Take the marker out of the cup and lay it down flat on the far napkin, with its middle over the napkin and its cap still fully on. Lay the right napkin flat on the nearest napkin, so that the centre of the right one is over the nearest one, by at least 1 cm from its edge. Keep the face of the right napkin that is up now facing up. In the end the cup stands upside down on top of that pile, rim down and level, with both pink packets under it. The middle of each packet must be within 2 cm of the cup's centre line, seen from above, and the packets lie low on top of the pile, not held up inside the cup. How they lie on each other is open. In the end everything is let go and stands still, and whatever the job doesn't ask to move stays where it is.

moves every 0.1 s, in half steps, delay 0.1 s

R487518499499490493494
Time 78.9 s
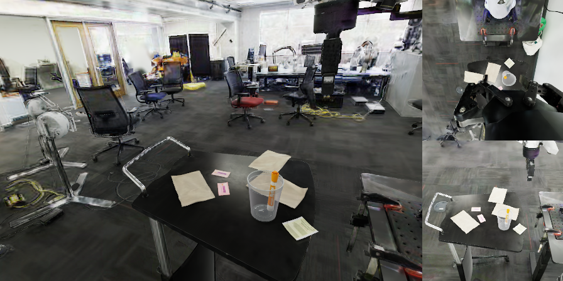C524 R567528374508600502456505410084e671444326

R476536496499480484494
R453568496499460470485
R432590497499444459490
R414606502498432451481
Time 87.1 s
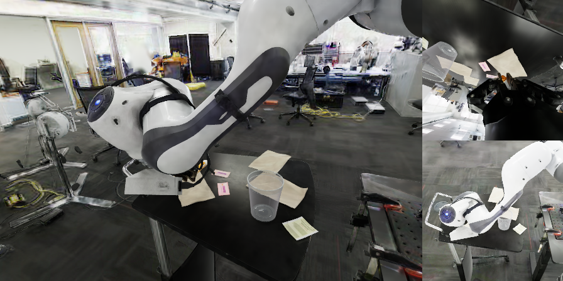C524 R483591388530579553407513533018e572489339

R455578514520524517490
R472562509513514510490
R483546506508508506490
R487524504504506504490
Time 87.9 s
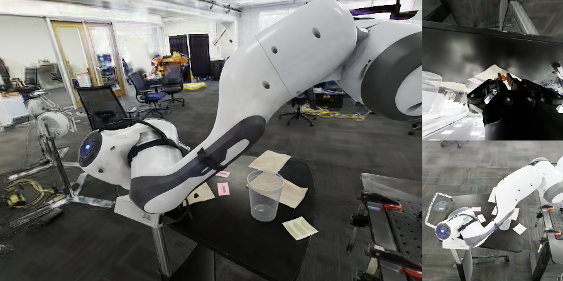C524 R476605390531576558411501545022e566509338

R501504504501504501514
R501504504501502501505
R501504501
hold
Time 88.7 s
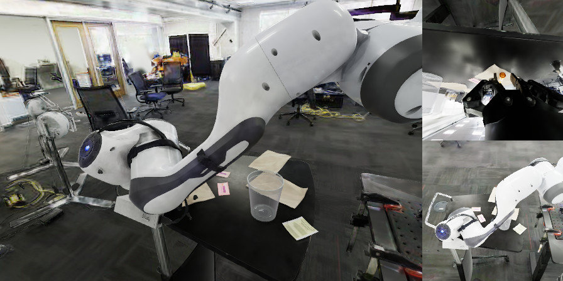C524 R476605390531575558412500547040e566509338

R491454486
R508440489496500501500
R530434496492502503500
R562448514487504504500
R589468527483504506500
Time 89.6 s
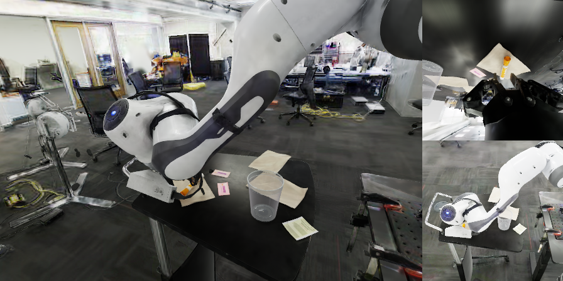C524 R485598398527581552413498549040e572489342

R680496541466506517505
R688494541465504518505
R692492539463500520505
R692492539462498521500
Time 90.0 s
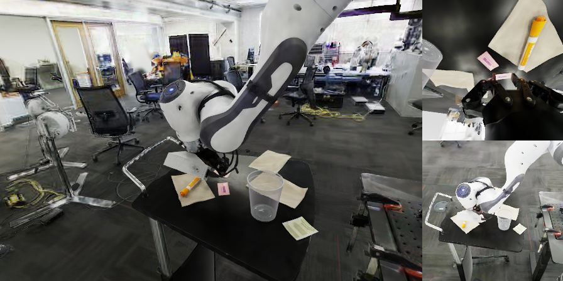C524 R506600410523589539417497555045e582473350

R690490536462498521500
R685490535462498521500
R678488534463498523500
R671488532466496523500
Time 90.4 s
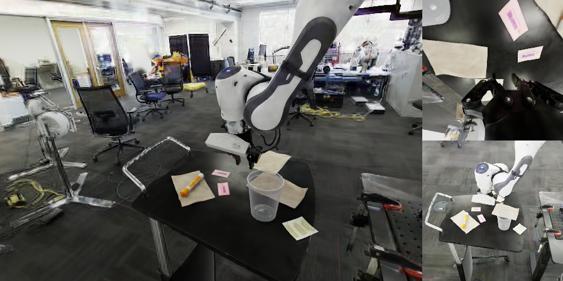C524 R532601422515596522420499560045e596461359

R660488529468496524500
R650488528469496523500
R617486518476494518505
R588486508484492516505
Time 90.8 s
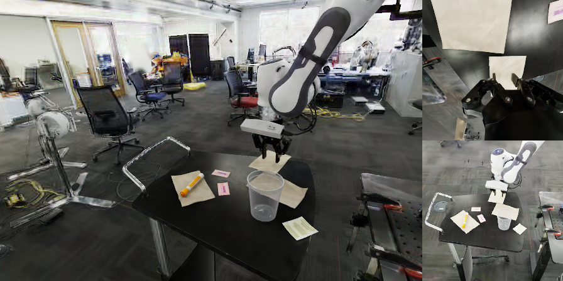C524 R556603432506600505422501563046e608456367

R544484490492490511500
R516486476494490508500
R499486470497490506500
R496486470499490504500
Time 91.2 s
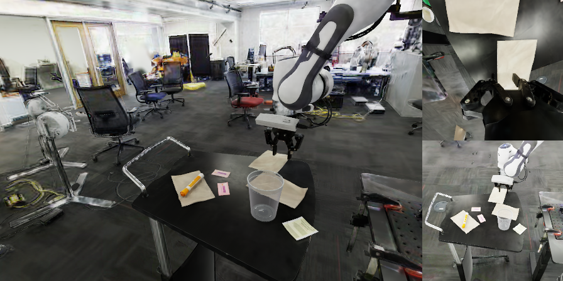C524 R565602435502600500423501564050e614454371

R500484475499490504500
R503484477500492503500
R506486483500494503500
R506488489
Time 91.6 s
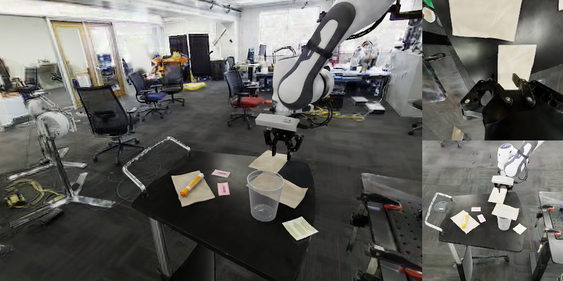C524 R564602433501600500421501562050e614453370

R506494494
hold
hold
R497504503
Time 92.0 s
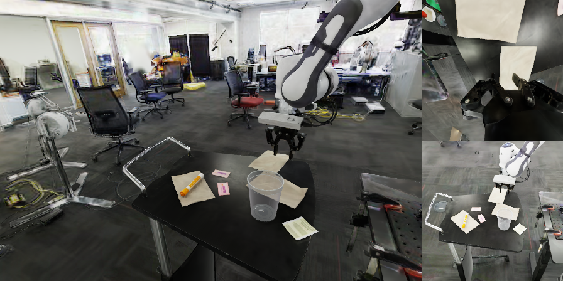C524 R565600432500600500420500560050e616452369

R497504503
R497504503
R497504503
R497504503
R497504503
R497504503
R497504503
R496520507
R494536511
R493544510
R494546508
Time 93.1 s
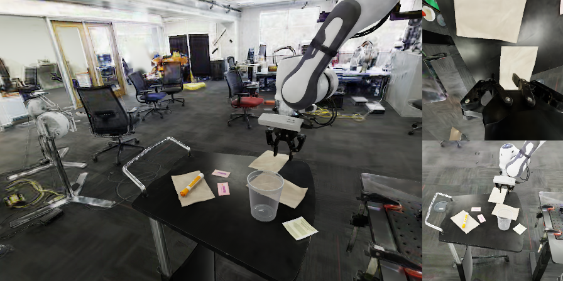C524 R565602432500600500420500560050e615453369

R494538508
R494528506
R494520506
R494516506
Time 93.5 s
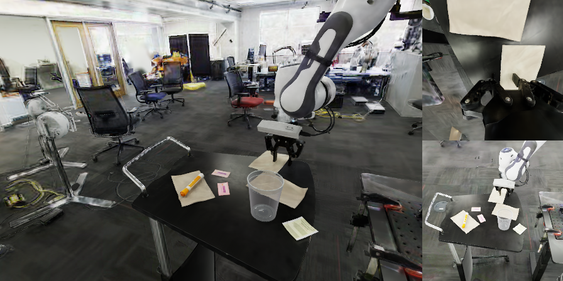C524 R565608432501600500420501560050e612456372

R494514506
R496512504
R496510504
R496512504
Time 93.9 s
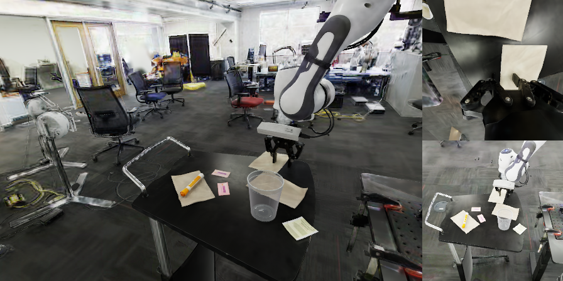C524 R565609432501600500420501560050e612457373

R496512504499500501489
R496512504499500501489
R497512503499500501472
R503514497497502500481
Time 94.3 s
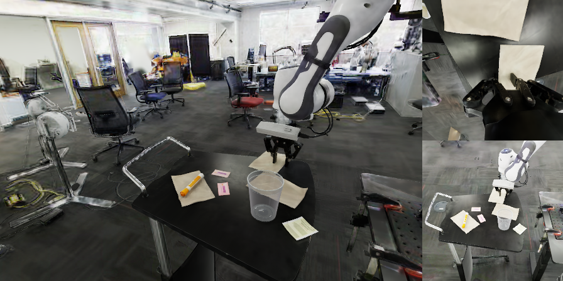C524 R564609433500600501420499560039e612457373

R506514497497502500462
R508516494496500499471
R504516496496500499481
R501514496497500500491
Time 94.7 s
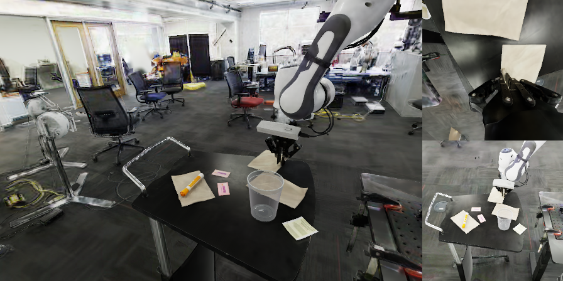C524 R564608433500600501420499560009e612456373

R501512496497500500491
R501508496499500499491
R501490496
R501472496
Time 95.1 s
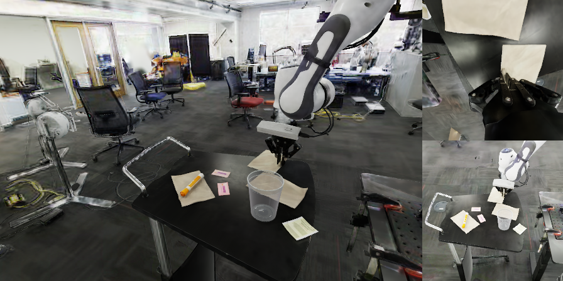C524 R564608433500600501420499560009e612456373

R503442494
R503410494
R504400493
R507400493
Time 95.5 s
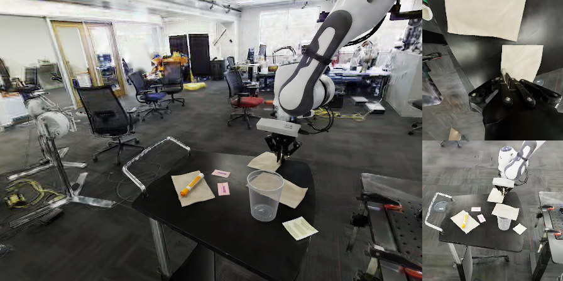C524 R564605433499600500420499560009e613455372

R508424491
R513450490
R516470487
R516480487
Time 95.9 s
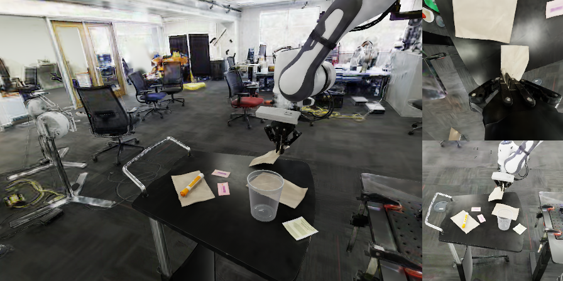C524 R563596434498600500420499561009e617451368

R516480487
R514480489
R511478491
R510482493
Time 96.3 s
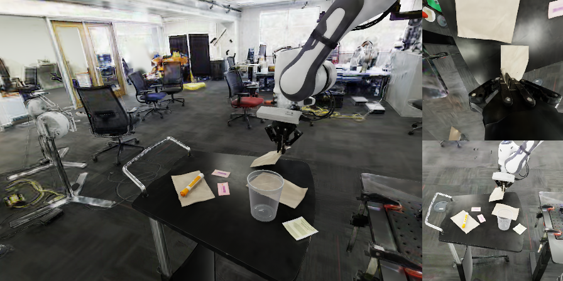C524 R564596433500600500420500560009e618451367

R506488494
R503496497
hold
R499504501
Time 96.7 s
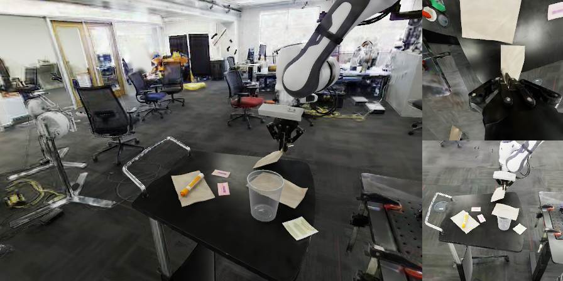C524 R565593432500600500420500560009e620449365

R497504503
R497504503
R497504503
R497504503
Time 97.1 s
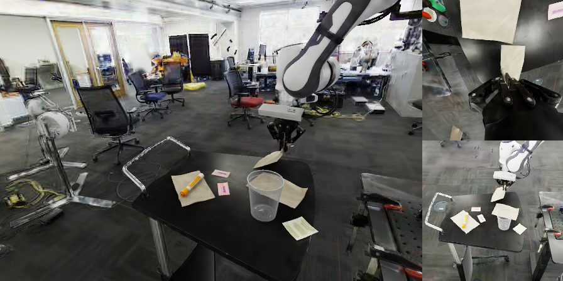C524 R565593432500600500420500560009e620449365

R497504503
R497504503
R497504503
R497480503500494500491
R497458503500488500491
R490418487500466500491
R482382470499446501491
R463396427499420501491
R446422390497400503491
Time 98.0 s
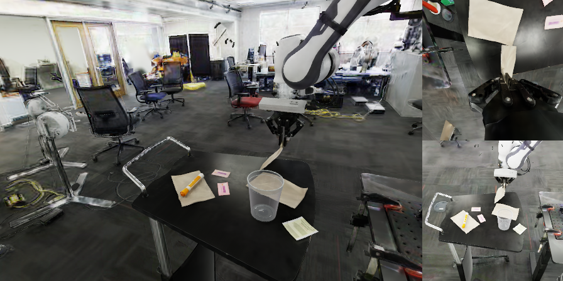C524 R563585431501600500412501548009e623447361

R437462362499388501491
R439490349499382501491
R443504350499380501491
R442506357500378503491
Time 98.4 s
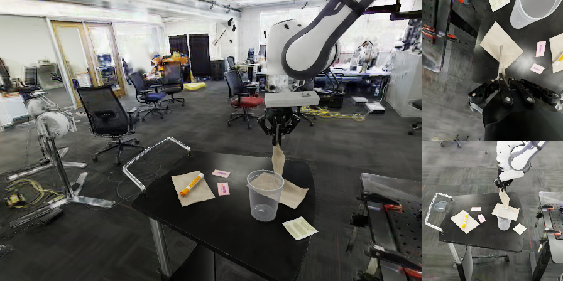C524 R552579412501600500400501496009e626443353

R442504366501380504491
R440502370501382504491
R490516439501410504491
R537530508500436506491
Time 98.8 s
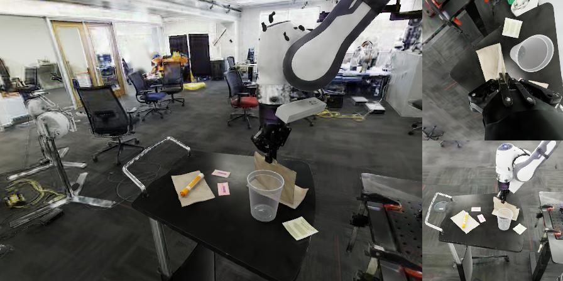C524 R542581390502600499418501442009e625443349

R575548569500464506491
R592560597501480504491
R578576589501488504491
R561586572501492504491
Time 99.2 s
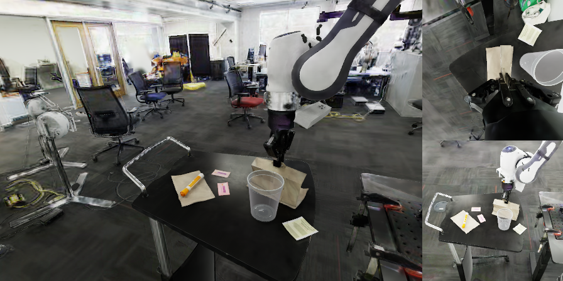C524 R552587397502600500430501429009e624444351

R534588545501492504491
R516586527501492504491
R503576514501492504491
R499568510500494503491
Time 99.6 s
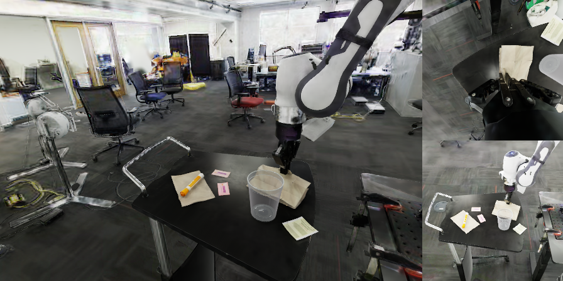C524 R558599403501600500431501428009e619447358

R496544510500494503491
R493524513501494504491
R490508516501494504526
R490502516501494504526
